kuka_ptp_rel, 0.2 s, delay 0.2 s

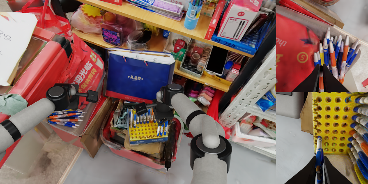R joints -63 23 -81 -49 6 7 -75, 468 -190 49, -33 4 -94, 93 15 -32, 11. L joints -50 31 -59 -83 -24 40 -71, 524 174 86, 5 6 -100, -100 -2 -5, 6. Camera 101 -82 970, 49 -1 -87, 1 -100 2

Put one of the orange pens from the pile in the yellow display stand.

R: GRIP(5.6)
L: PTP_REL {A1 -0.06, A2 0.03, A3 0.00, A4 0.01, A5 0.02, A6 -0.02, A7 -0.02}
L: GRIP(0.0)
